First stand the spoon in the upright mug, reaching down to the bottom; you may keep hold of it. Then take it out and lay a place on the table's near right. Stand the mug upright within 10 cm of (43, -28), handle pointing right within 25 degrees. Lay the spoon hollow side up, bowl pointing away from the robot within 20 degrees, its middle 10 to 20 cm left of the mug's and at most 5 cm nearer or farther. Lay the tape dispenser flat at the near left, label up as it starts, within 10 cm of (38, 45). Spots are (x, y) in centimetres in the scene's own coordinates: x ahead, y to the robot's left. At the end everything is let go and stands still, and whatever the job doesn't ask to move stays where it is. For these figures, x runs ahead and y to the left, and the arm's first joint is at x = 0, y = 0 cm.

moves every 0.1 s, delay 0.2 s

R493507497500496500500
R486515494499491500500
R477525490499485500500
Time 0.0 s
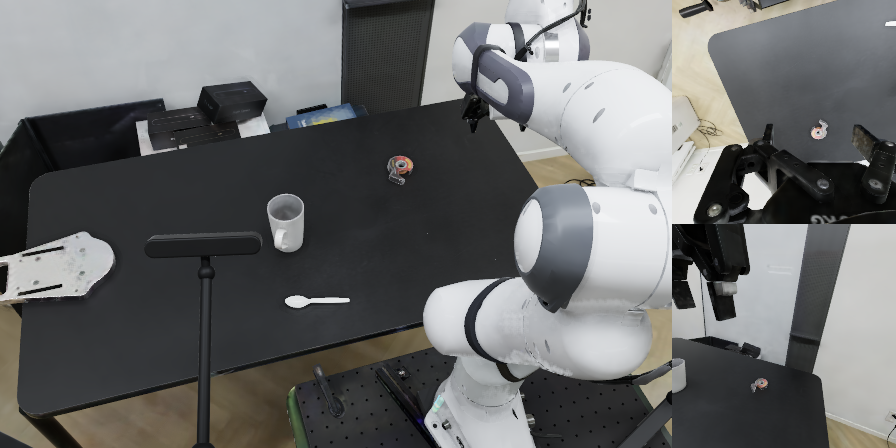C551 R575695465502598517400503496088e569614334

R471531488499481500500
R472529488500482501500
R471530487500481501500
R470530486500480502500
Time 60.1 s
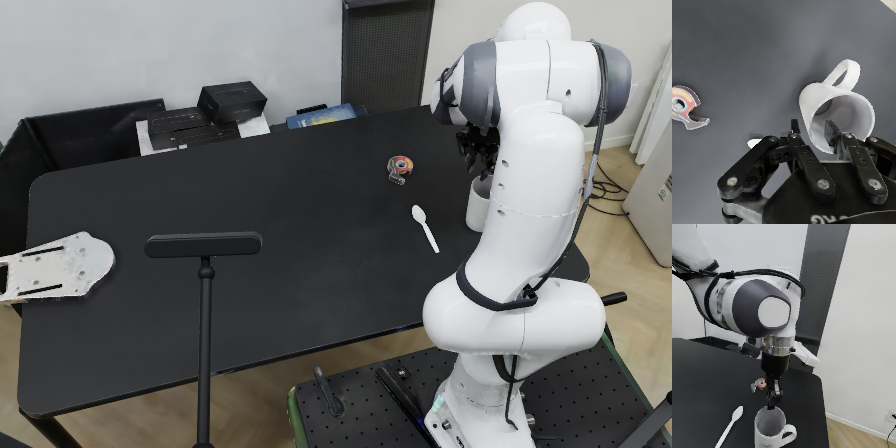C551 R583753501502600497568496427041e566623407

R481493515494527507540
R478501518494528508534
R478505521494529508525
R478507523494529509517
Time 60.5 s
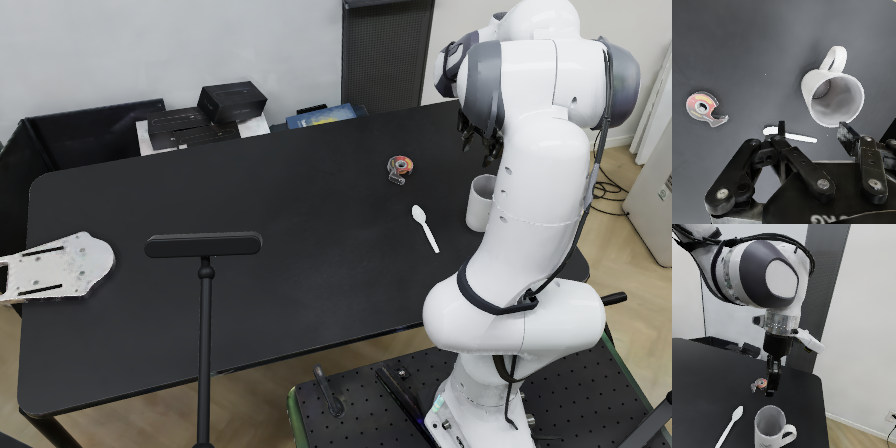C551 R579748502496600494552497415072e566621405

R478507524495529509508
R478507525495529510500
R478506525496528510500
R478506525496528510500
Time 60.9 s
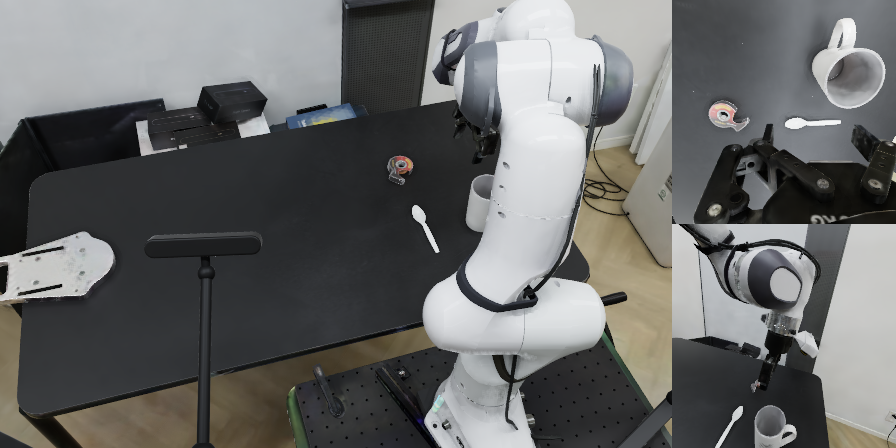C551 R573749508485599495525498403088e565624409

R479506524497528510500
R479507524497529510500
R479508525498529509500
R480511526499529508500
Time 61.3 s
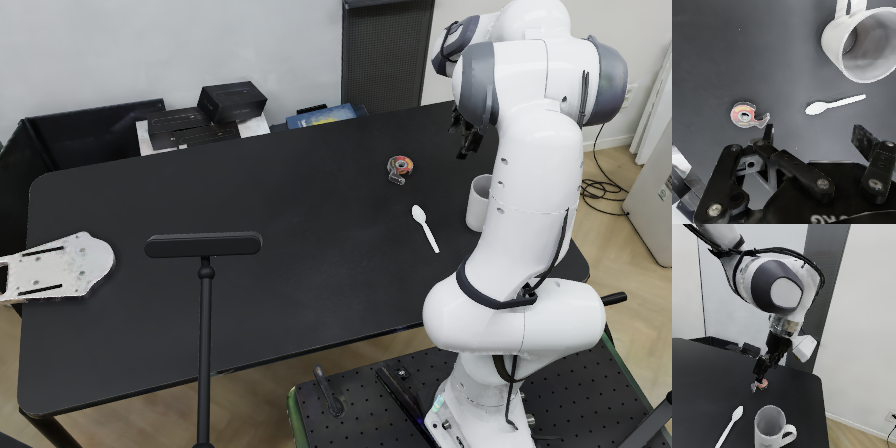C551 R568749512477597498502498400088e565625411

R480513527500529508500
R480516526501529507500
R480518525501529507500
R480520523501530506500
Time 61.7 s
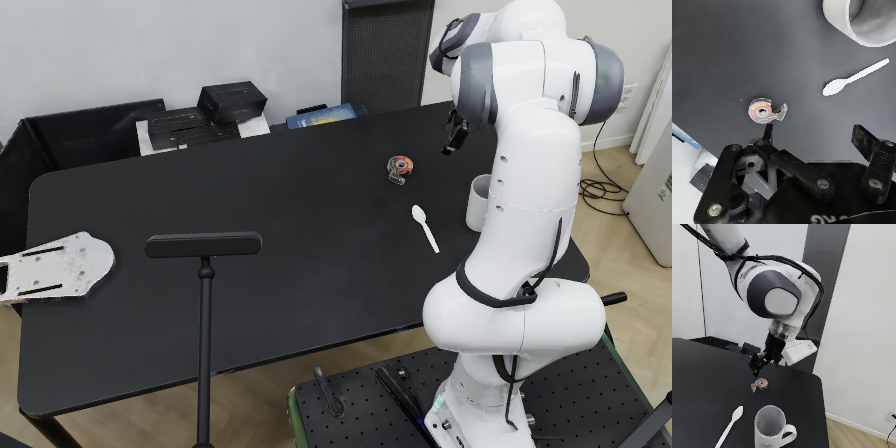C551 R563751518470595506476499403088e565627413

R480522521501530505500
R480524520501530504500
R479525519501529504500
R480527519502529504500
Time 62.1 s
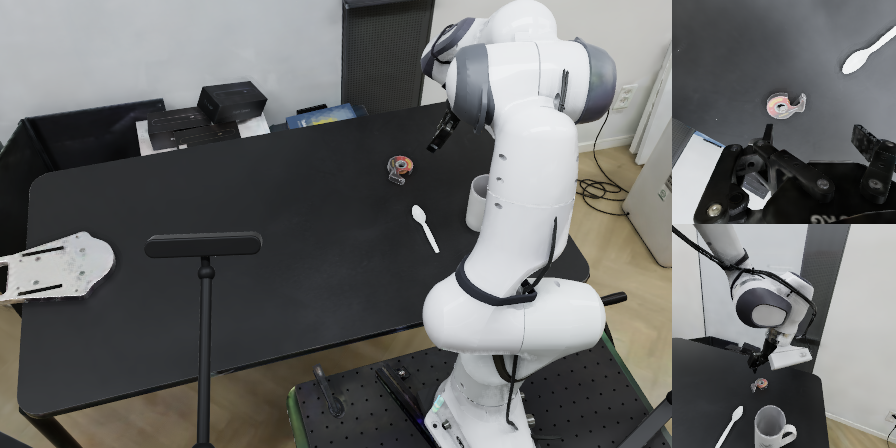C551 R558756524469593519448500415088e563629416

R481529519502529504500
R482531519501530503500
R482533519501530502500
R482535519501530502500
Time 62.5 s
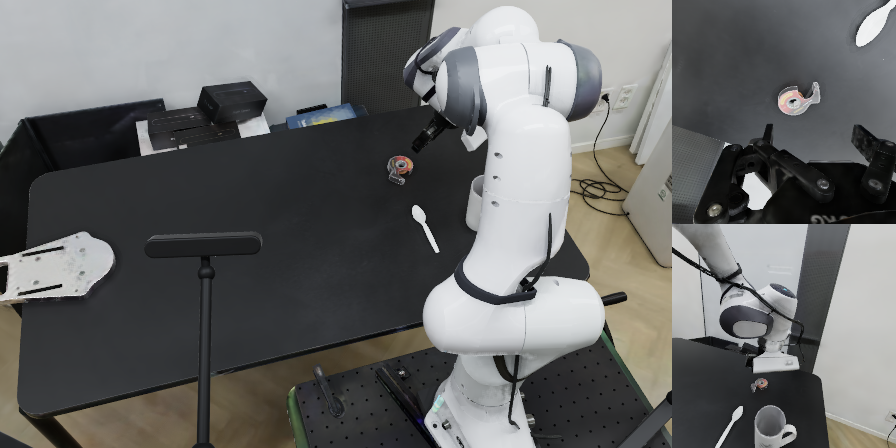C551 R553762528472592528429500430088e560632419

R481536519501529502500
R486529516500522502500
R488527518500519502500
R490525519500518502500
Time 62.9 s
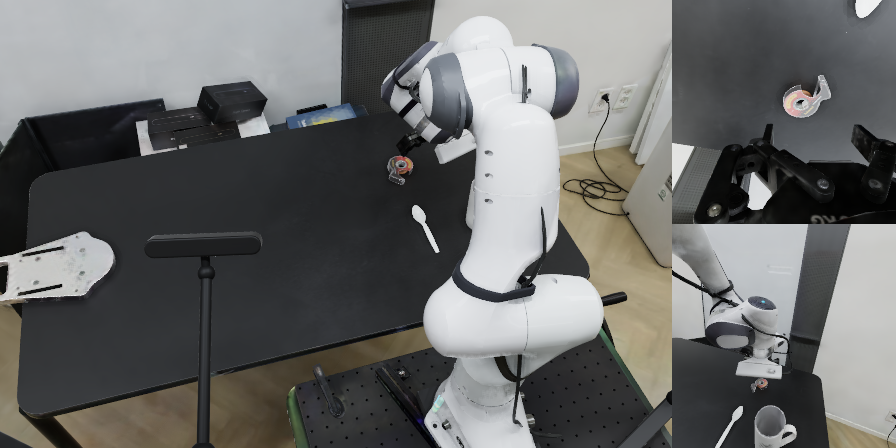C551 R549770531480591536413501450088e555636423

R492524519501518502500
R493522517501515501500
R494521516500513500500
R495519515500512500500
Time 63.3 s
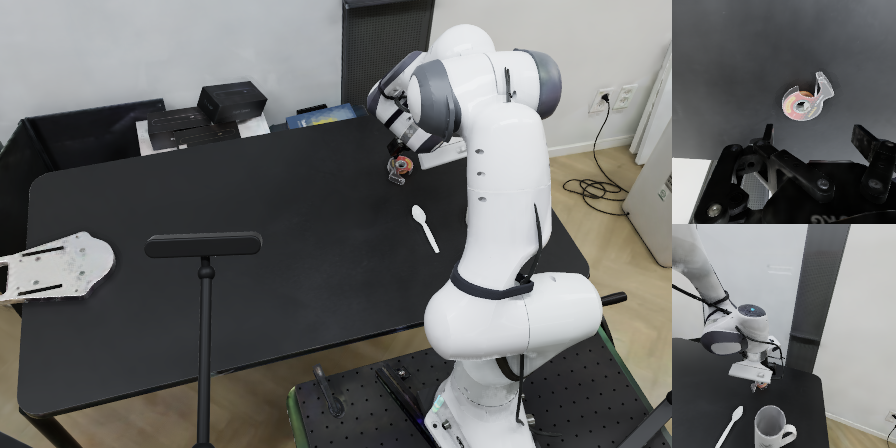C551 R547774533485591539407500463088e552641426

R496517515500511500500
R495517514501510500500
R495517513501509500500
R496517512500509501500
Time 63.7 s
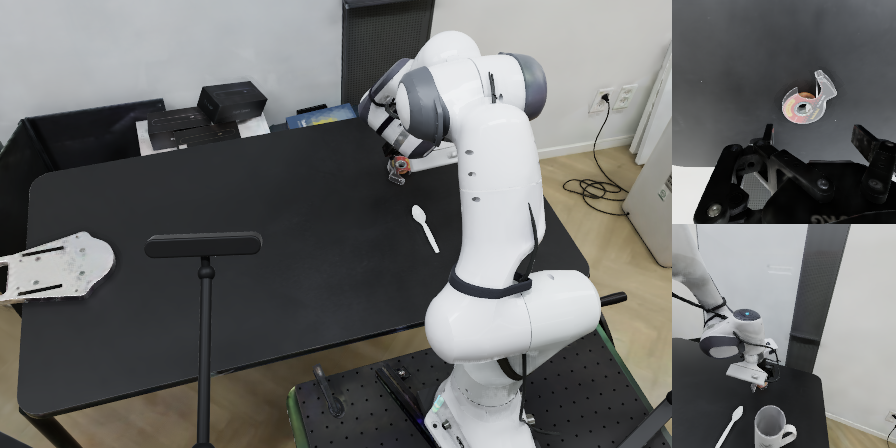C551 R545777535489591540404500471088e548644427

R497515511500508501500
R498512511500506500500
R498509510500504500500
R498508509500504500500
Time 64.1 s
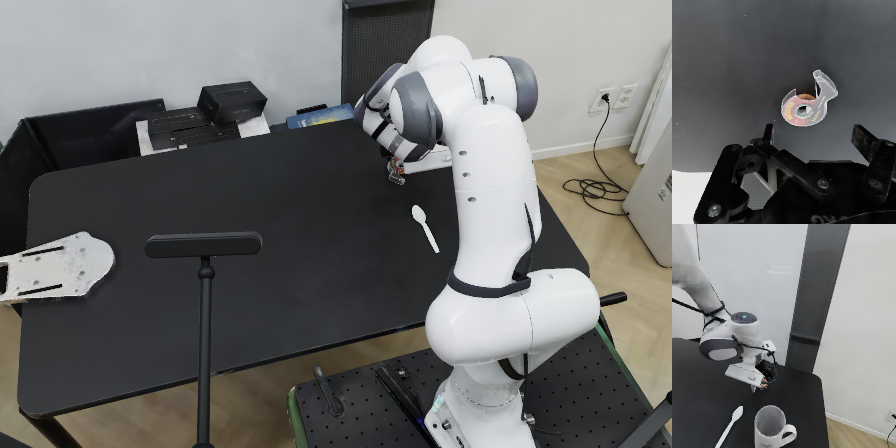C551 R545780536491591541403500476088e546646428

R498508508500503501500
R498508507
R498508506
R498506505
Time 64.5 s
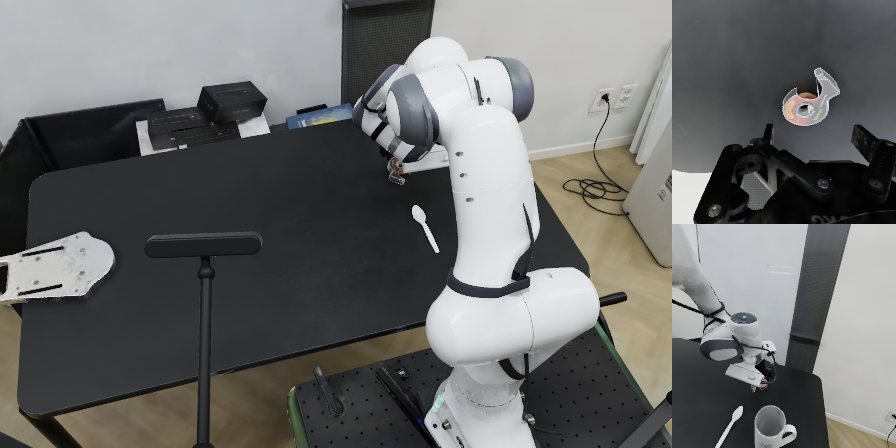C551 R545780537491591541402500478088e545647429

R498503503
R498501501
hold
R500498498
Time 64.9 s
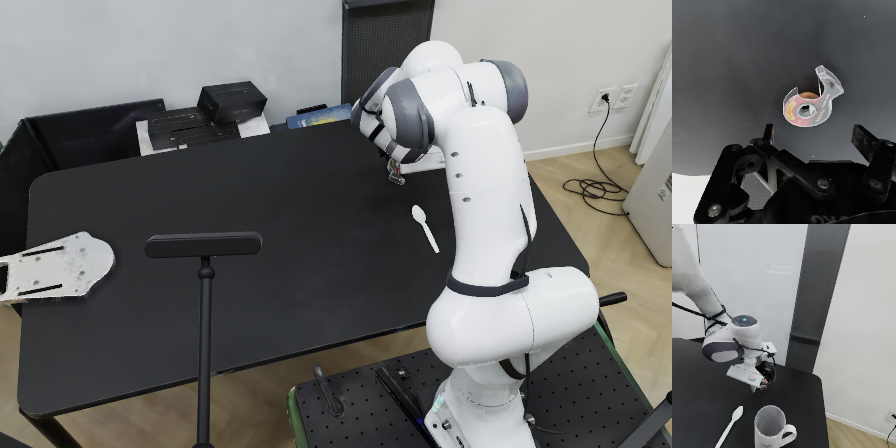C551 R544782538492591541402500479088e544649430

R500498498
R500498498
R500498498
R500498498
R500498498
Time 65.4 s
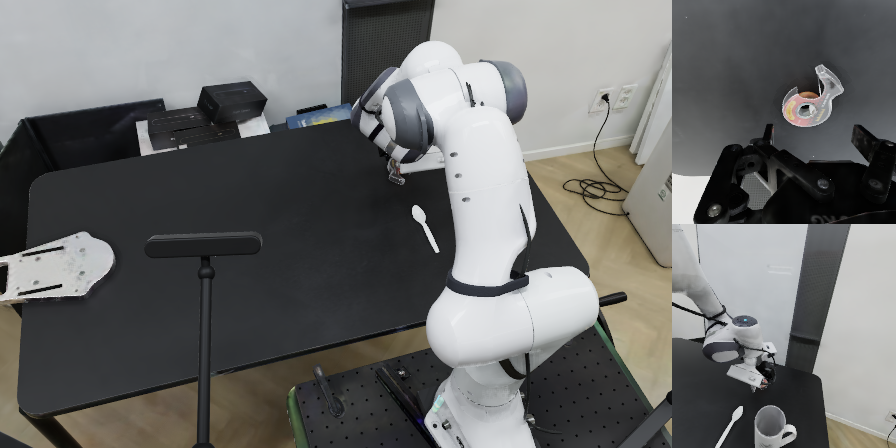C551 R544782538491591541402500480088e544650430

R500498498
R500498498
R499507501
R499515504500501500500
R499516504
R498522507
R498524509
R497525510
R498522510
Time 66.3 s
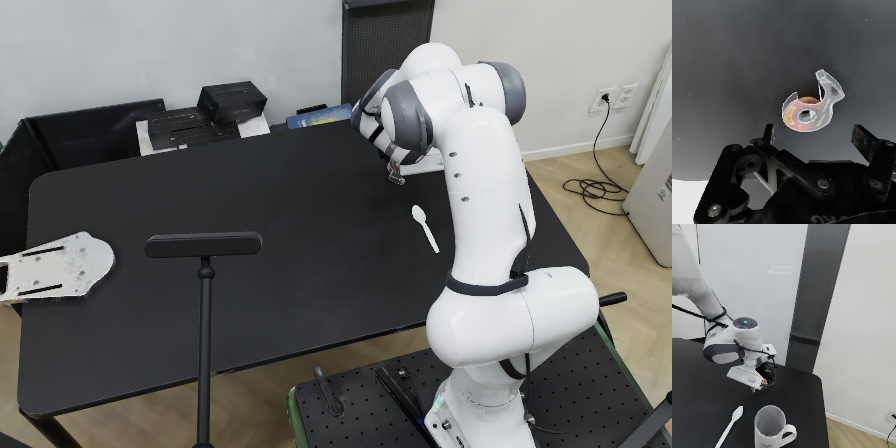C551 R544785538491591540402500479088e544652431

R499519509
R499517508
R499516508502502499500
R500515507502502499500
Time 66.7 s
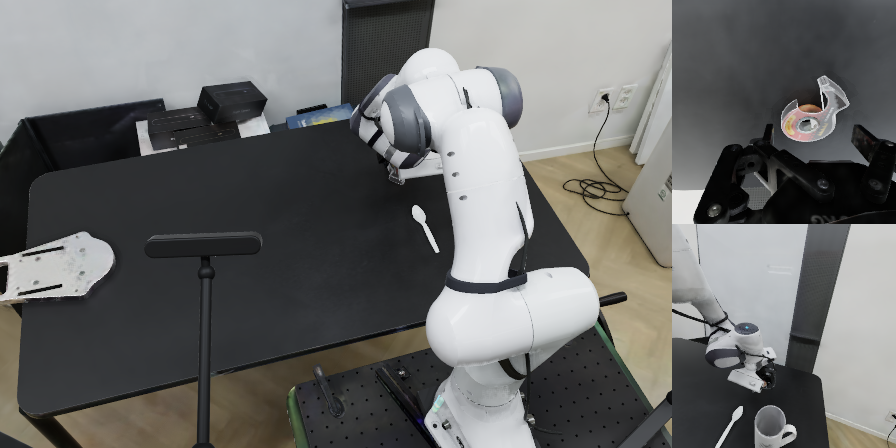C551 R544790539491592539402499480088e544655433

R500515507503502499500
R500515506503502499500
R500512506503502499500
R501510506
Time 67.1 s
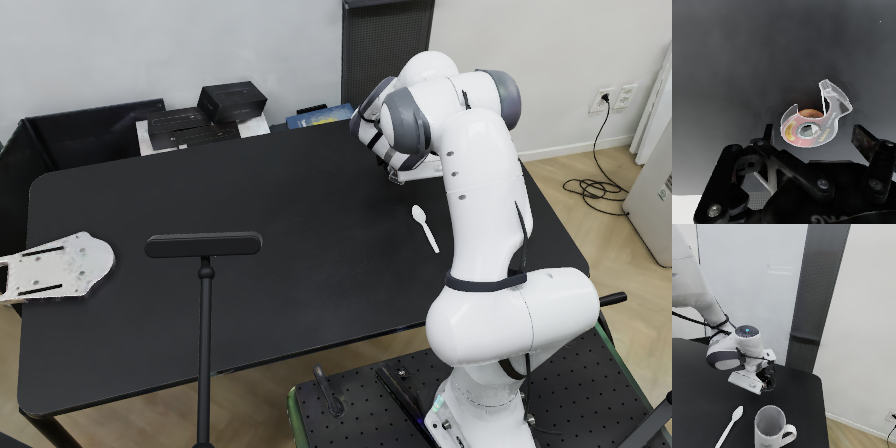C551 R543792539491592539402499480088e544657434

R501508507
R501507507
R501507506
R501507505
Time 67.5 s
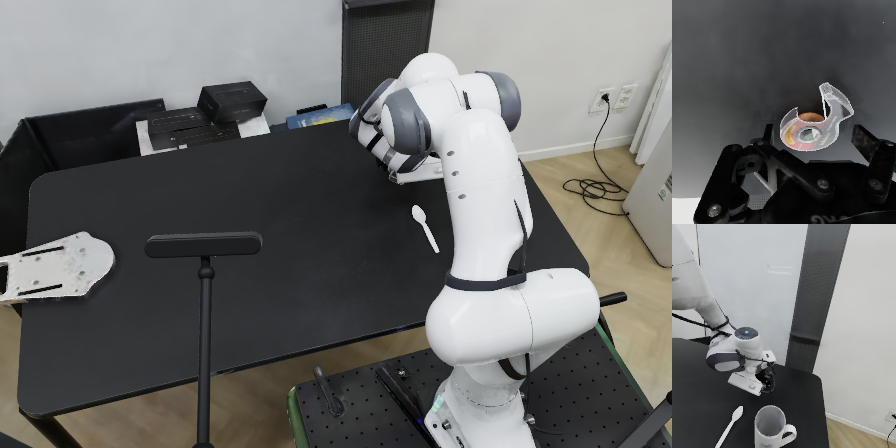C551 R543793539491592539402499480088e545658434

R501507504
R500505503
R500502503
hold
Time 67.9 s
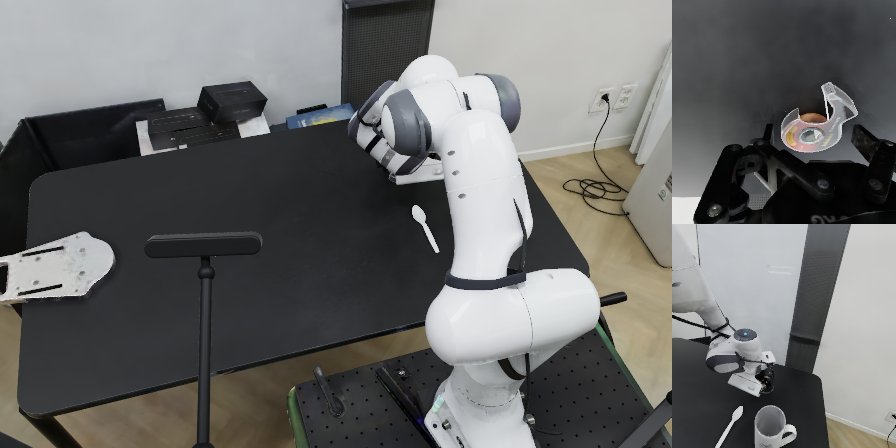C551 R544795540492591541402500482088e545659435

R500498501
R500498500
R500499499
R500499498
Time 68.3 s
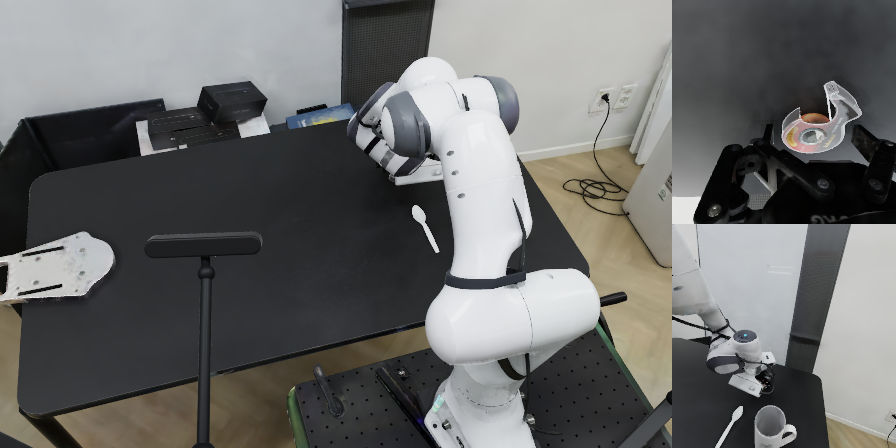C551 R544795541493591542402500482088e545660435

R500499498
R500499498
R500499498
R500499498
R500499498
R500498498499499500460
R500497498499500500460
R500498498499500500460
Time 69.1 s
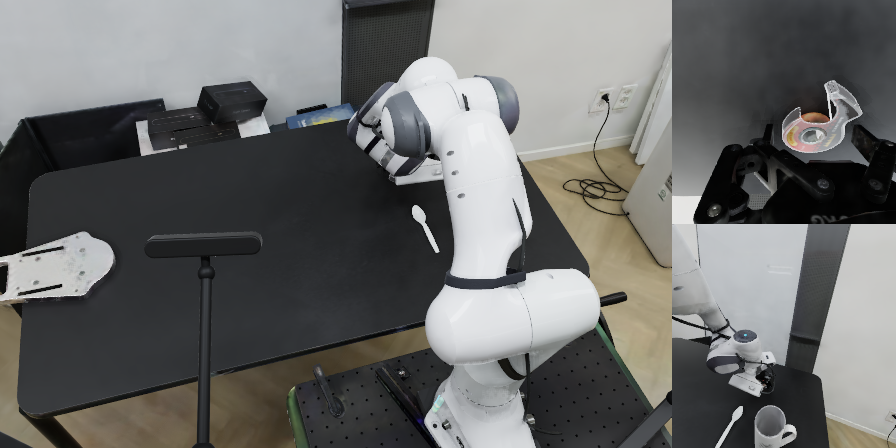C551 R544795541492591542402500481081e545660435

R500498498499500500460
R500498498499500500460
R500498498499500500460
R500487498499500500460
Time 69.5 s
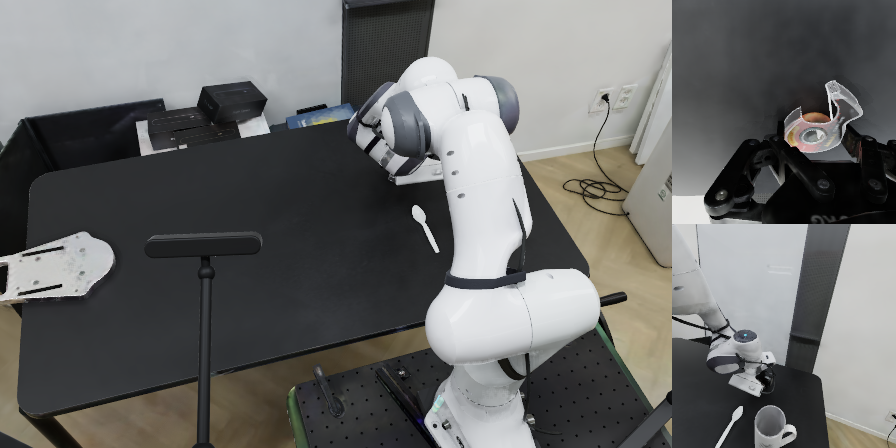C551 R544795541492591542402500481065e545660435

R500476498499500500460
R500461497
R499450495
R498460493
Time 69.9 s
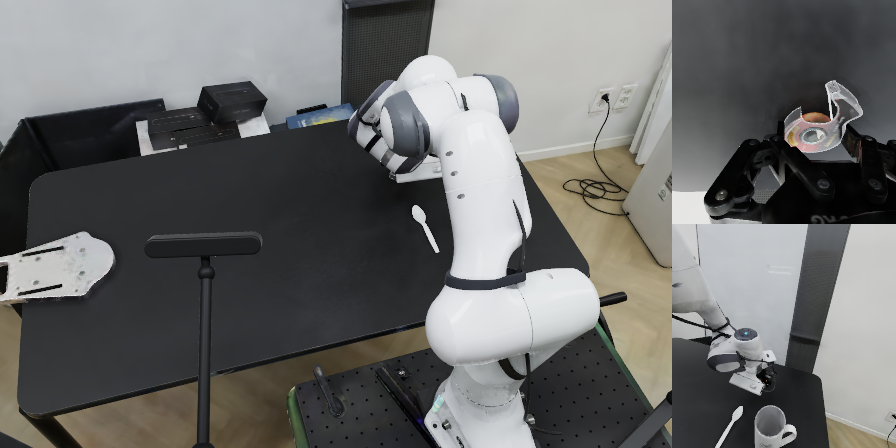C551 R544791542493590542402501481064e544657434

R498474491
R499490490
R501500491
R502503493
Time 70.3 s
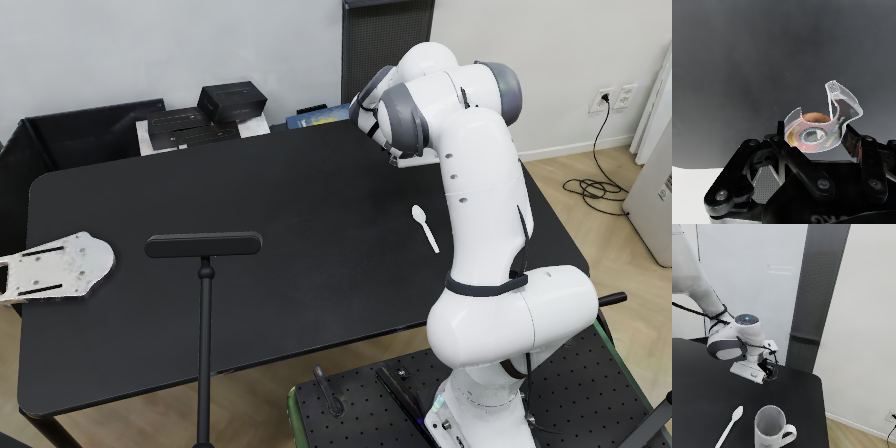C551 R543780542492590543402500481064e543651430

R501501496
hold
R499497501
R498497501
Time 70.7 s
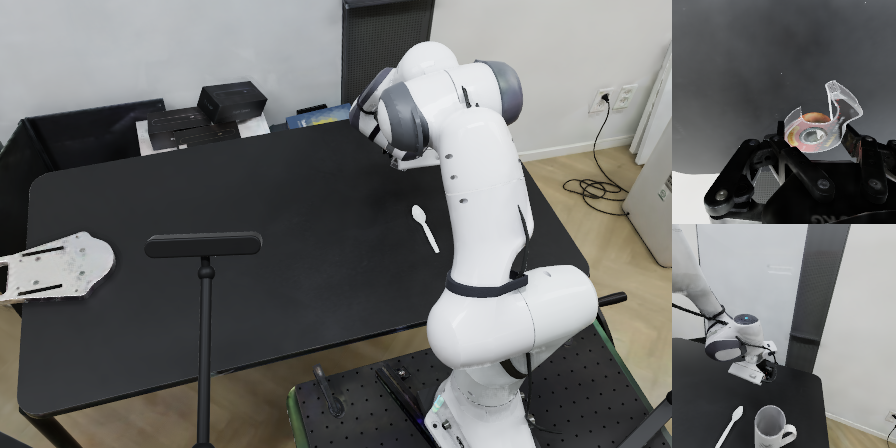C551 R544781540493591541402501481064e542650430

R499498501
hold
hold
hold
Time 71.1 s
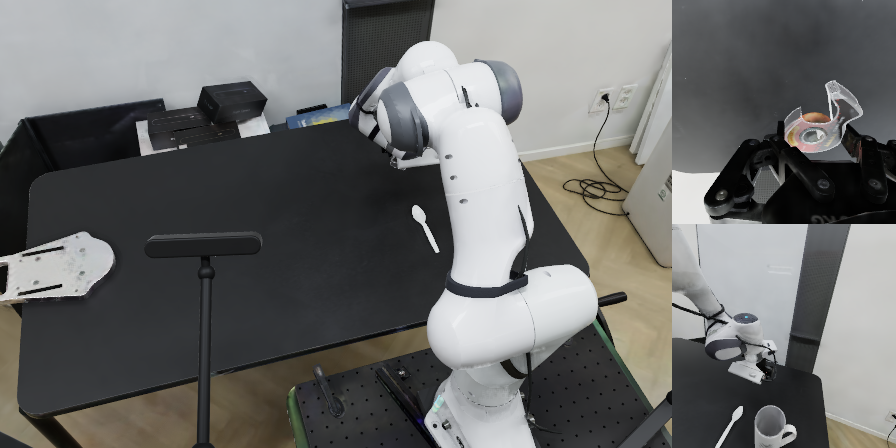C551 R544780540493591541402500481064e542650429

hold
R495501498500498500490e501500500
R480502494499492500490e497498498
R457504486498483499490e492497495
R430505475497473498490e486494492
R405506463497463498490e481492488
R387506449497454498490e476490484
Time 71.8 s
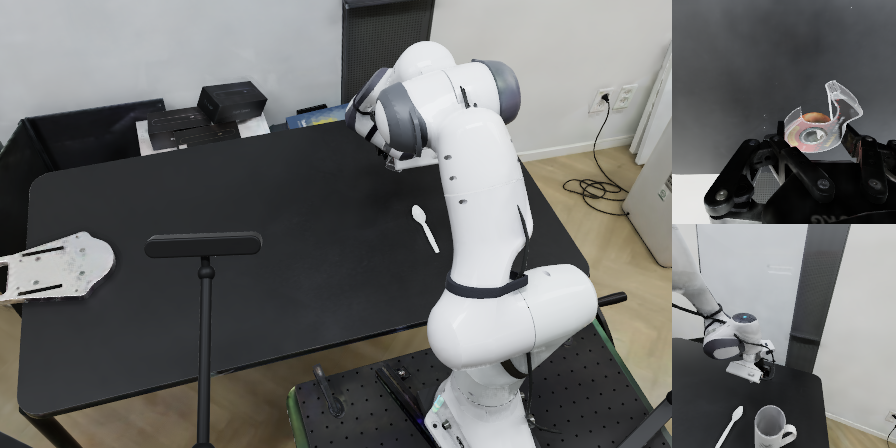C551 R535782537489592537405500470064e540649428

R377505434497447498490e473488480
R373503420497441498490e473487477
R412500440499457498490e482489483
R414499432500455499490e483489482
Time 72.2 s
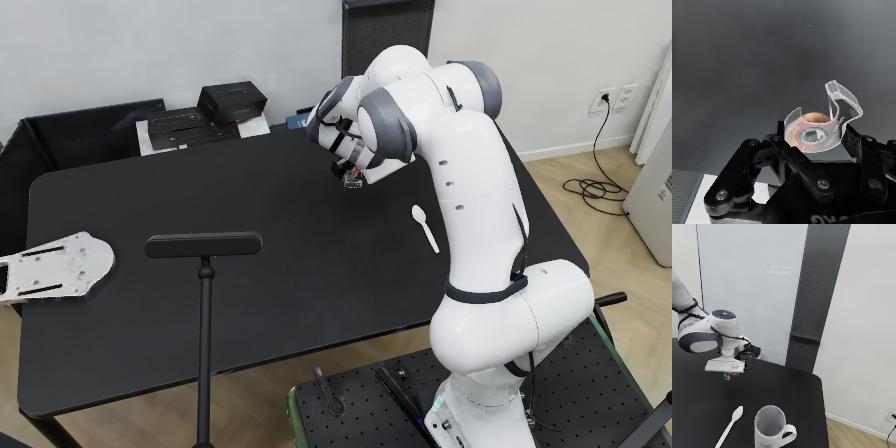C551 R498785520475594523430499428064e532647424

R413498418500448500490e483488480
R403497397500439502490e481487476
R428496422501455503490e486490481
R431494415501453504490e485489479
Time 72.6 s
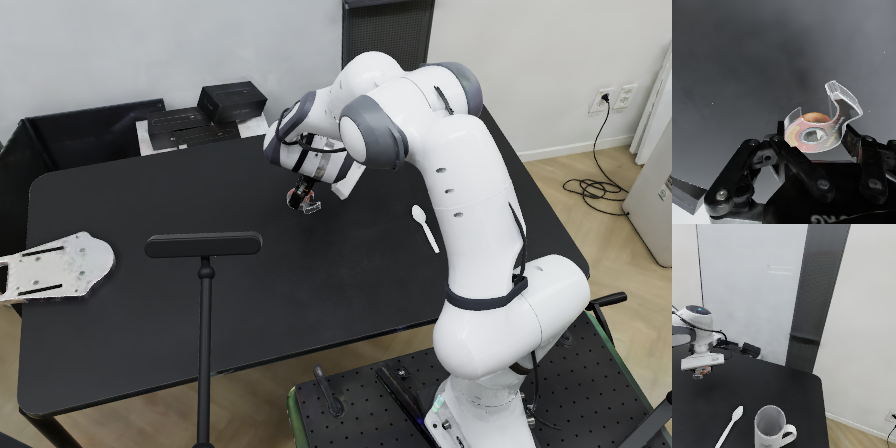C551 R465785491467594503480496402064e524644416

R436493408501450504490e486489478
R436492395501444506490e486489476
R440490391501445507490e486488474
R450489397501450508490e487489474
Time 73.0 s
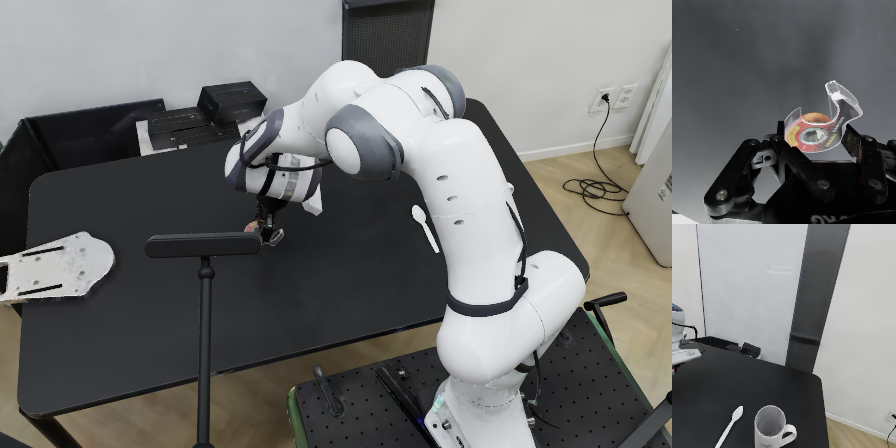C551 R445784461467593485530495405064e519641409

R463489412502457508490e491490478
R475490434502466507490e495492484
R486492460501476506490e498494491
R493494483501486505490e501497497
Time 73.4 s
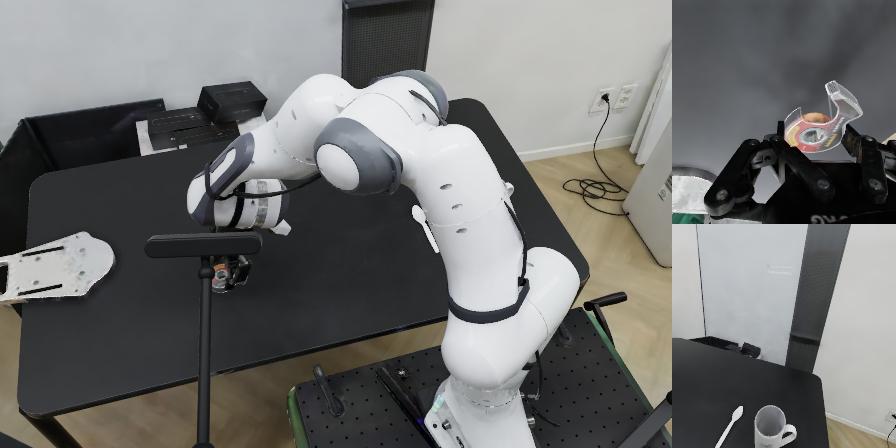C551 R433783434471592472565497424064e515639403

R497495498501492504490
R497496504501496503490
R496496505501497503490
R496496505501498503490
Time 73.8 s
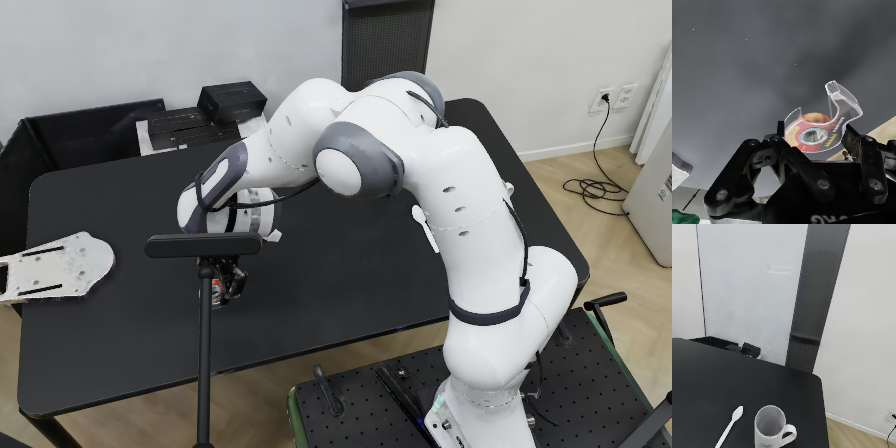C551 R433782429473591469573498431064e514638401

R496496505501498503490
R496496504
R495497503
R495498501
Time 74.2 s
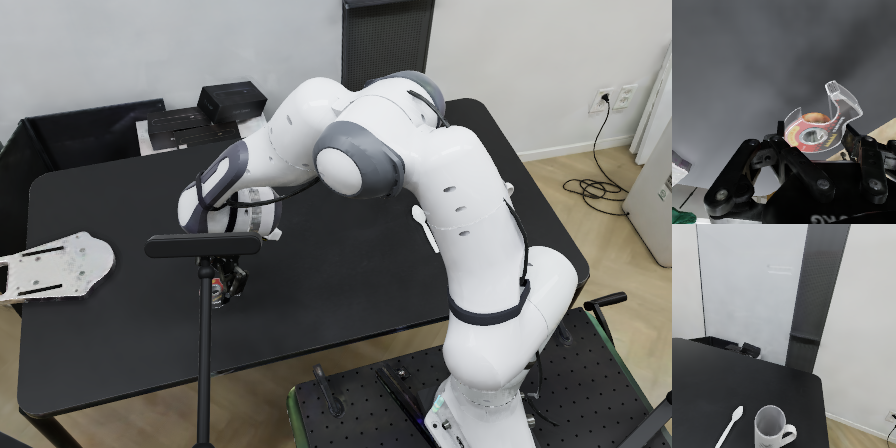C551 R433782430473591469574499433064e515638401

R495499499
R496500499
R496501500
R497501501
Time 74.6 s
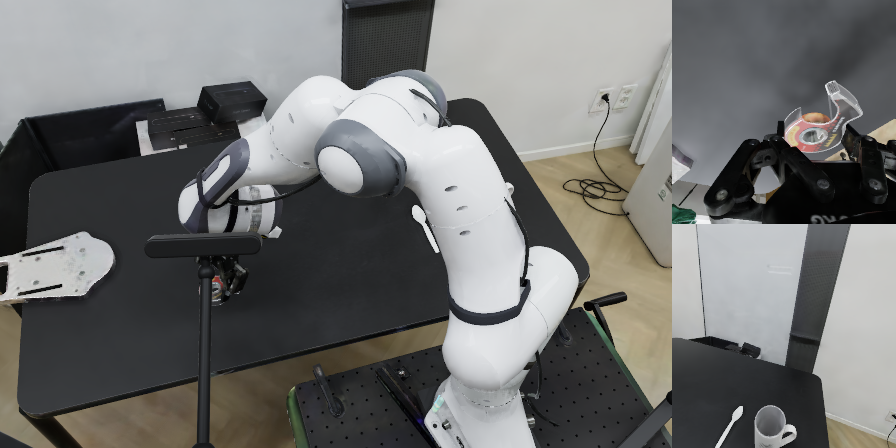C551 R433781430472591469574500433064e515637401

R498501501
R498501501
R499502501
R499502501
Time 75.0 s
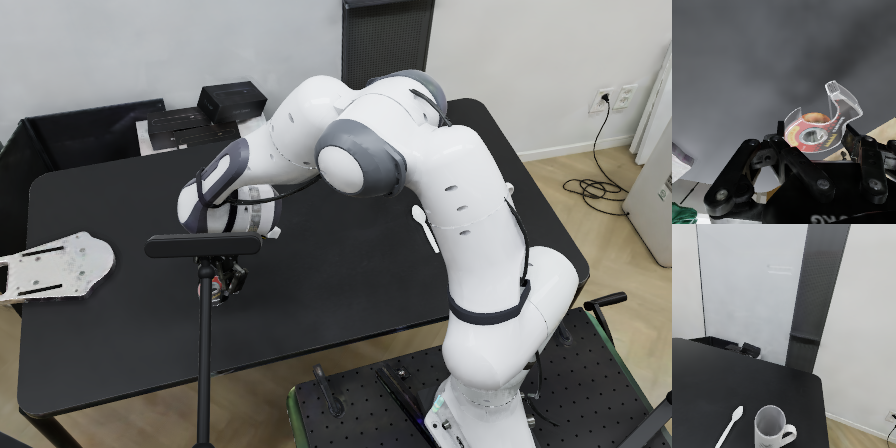C551 R432781430472591469574500433064e515637401

R499502501
R499502500
R499502500
R499502500
R499502500
R499511501
R499520501
R499528501
R499533502
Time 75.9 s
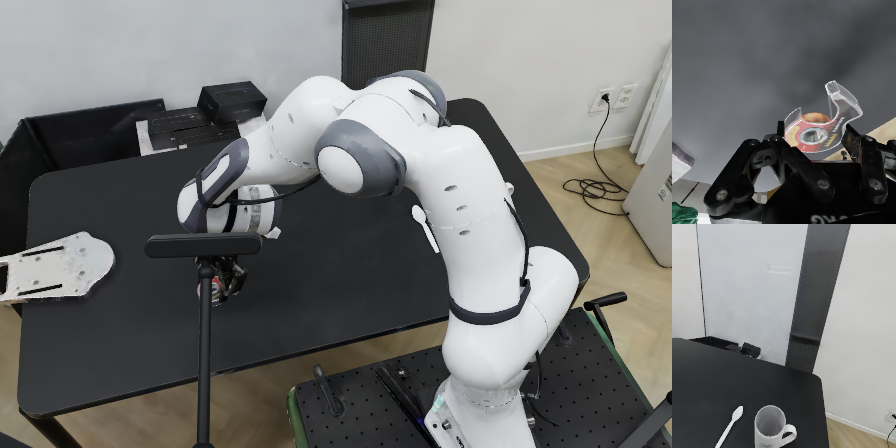C551 R432782430472591469574500433064e514639402

R498531502
R498526503
R497518503
R497512503
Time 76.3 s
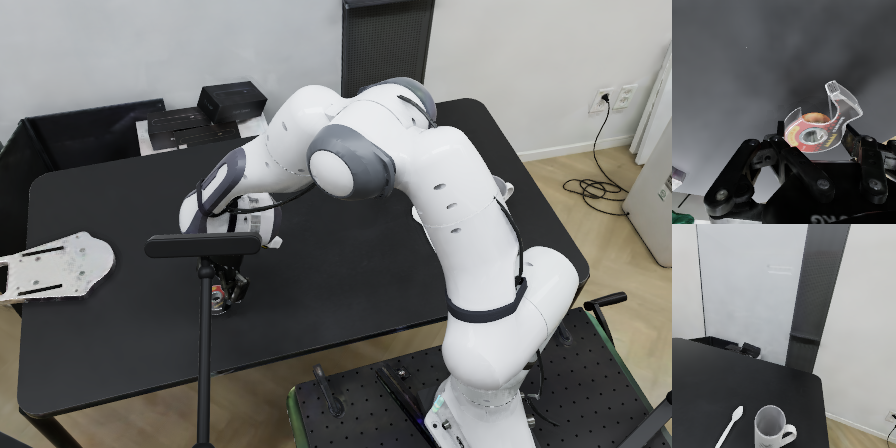C551 R433791429472591468574499433064e512643404

R497507503
R498503503
R498502503
R499501502
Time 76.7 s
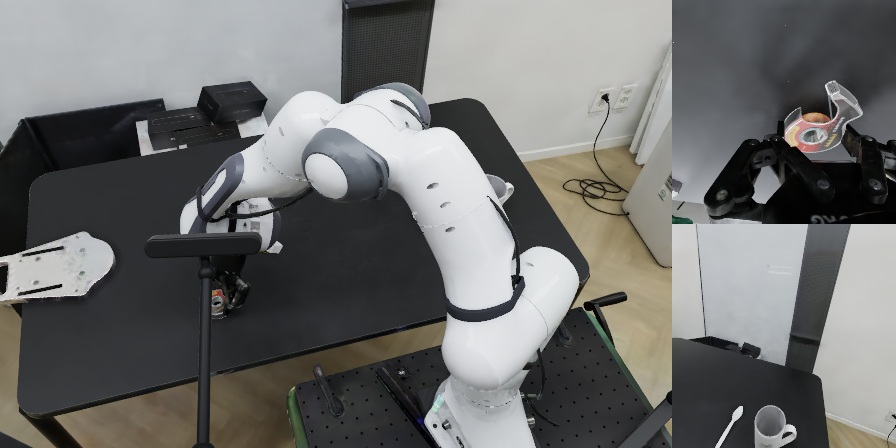C551 R432794429472591468574499433064e511646406

R499501502501501500524
R499501502501501500524
R500501501501500500524
R500501501500500500517
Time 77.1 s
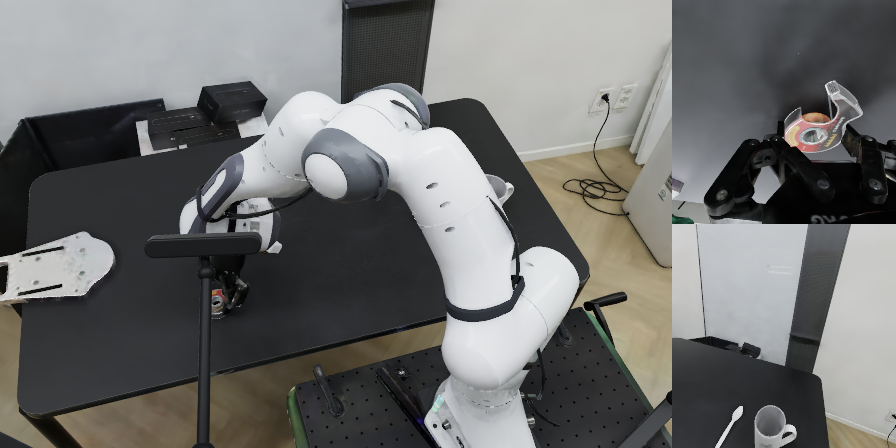C551 R432794430472591469574500433071e510646406

R500490500500500500509
R500478500
R501459500
R502440499
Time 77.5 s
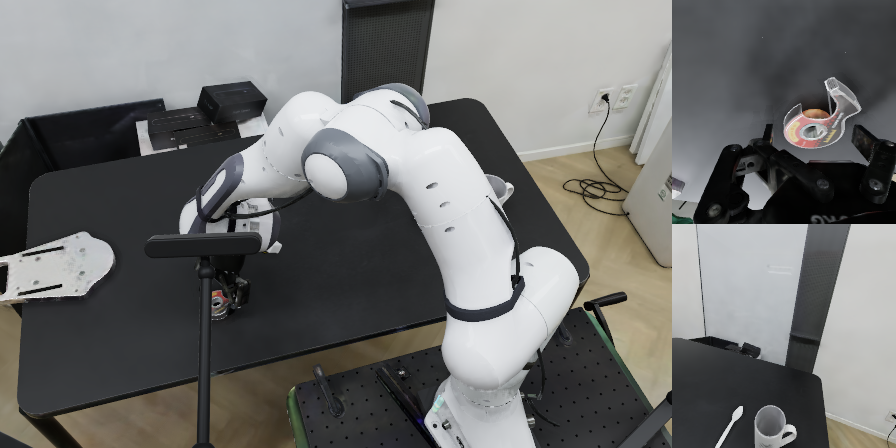C551 R431793431471591469574501433088e511644405

R505435496
R511438494499500497500
R517456493499500496500
R520475492499500495500
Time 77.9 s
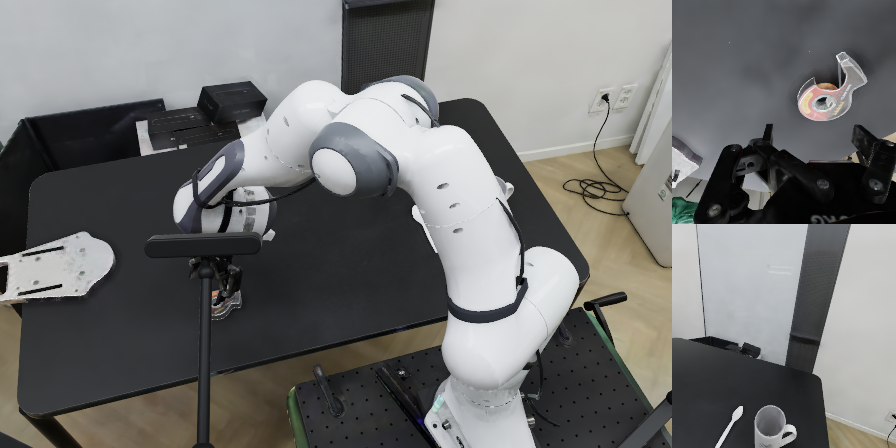C551 R427777432467590470574504432088e514639402

R521489492499500494500
R519495492499500494500
R517496494499500495500
R515495495499500495500
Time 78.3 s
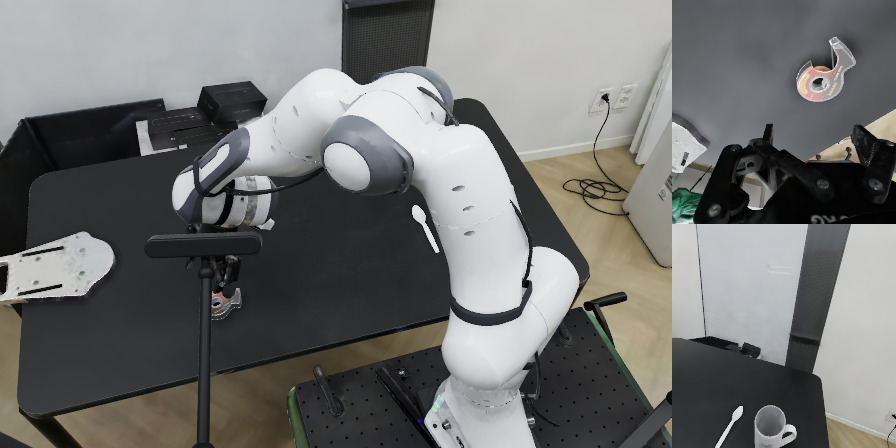C551 R428774431468590470574504432088e517635400

R512494496499500496500
R508493496
R504495497
R501497498
